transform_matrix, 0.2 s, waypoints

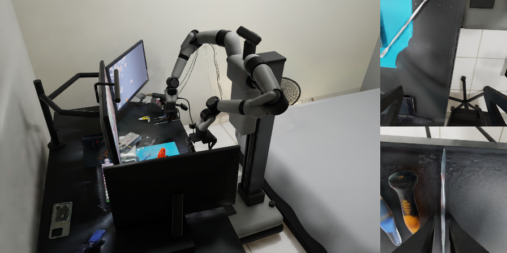R 323 -307 11, 16 -1 -99, 1 100 0, 15. L 310 187 135, 1 1 -100, -100 -3 -1, 89. Camera 765 1258 1070, -29 -77 -56, -94 35 0
right matrix: -0.987 0.012 0.161 0.323 0.012 1.000 -0.005 -0.307 -0.161 -0.003 -0.987 0.011; gripper: 0.015
left matrix: 0.026 -1.000 0.011 0.310 -1.000 -0.025 0.010 0.187 -0.010 -0.011 -1.000 0.135; gripper: 0.089

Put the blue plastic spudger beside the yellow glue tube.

right matrix: -0.986 0.010 0.166 0.323 0.009 1.000 -0.008 -0.307 -0.167 -0.006 -0.986 0.023; gripper: 0.024
